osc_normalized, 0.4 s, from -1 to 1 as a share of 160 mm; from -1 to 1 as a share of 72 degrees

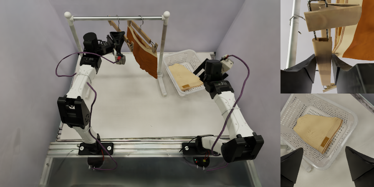R 352 -324 266, 77 -37 -51, -57 -77 -29, 86. L 494 131 415, 49 -87 -2, -2 1 -100, 28. Camera -169 39 971, 50 1 -87, 0 -100 -1

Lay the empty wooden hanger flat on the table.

[0.000, 0.000, 0.000, 0.000, 0.000, 0.000, -1.00, -0.028, -0.010, 0.102, -0.003, 0.003, -0.002, 1.00]
